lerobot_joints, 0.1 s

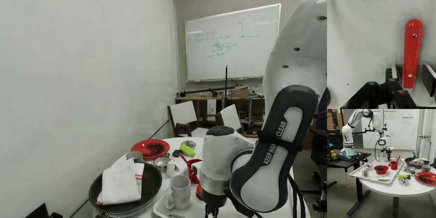R joints 27 39 -6 -126 14 169 -1, 520 177 20, 8 2 -100, -18 98 0, 31. Camera 390 579 527, 56 -79 -24, -83 -56 -7
{"j1.pos": 27.3, "j2.pos": 39.2, "j3.pos": -6.2, "j4.pos": -125.8, "j5.pos": 14.4, "j6.pos": 169.1, "j7.pos": -1.1, "grip.pos": 38}

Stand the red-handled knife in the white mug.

{"j1.pos": 27.3, "j2.pos": 39.2, "j3.pos": -6.1, "j4.pos": -125.8, "j5.pos": 14.5, "j6.pos": 169.1, "j7.pos": -1.2, "grip.pos": 35}
